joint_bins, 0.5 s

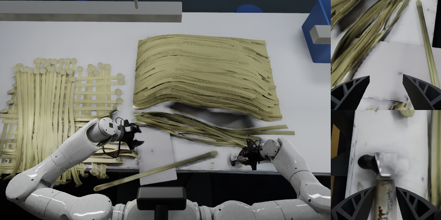R joints -7 -6 -35 -82 19 -18 52, 282 -426 24, -1 38 -93, 100 4 0, 30. L joints 44 -21 -32 -120 -39 47 -41, 355 121 177, 16 -52 -84, -96 -29 0, 60. Camera 56 -13 1200, 40 1 -92, 1 -100 -1

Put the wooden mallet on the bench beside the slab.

125 129 132 127 128 128 129 0 128 128 128 128 128 128 128 172
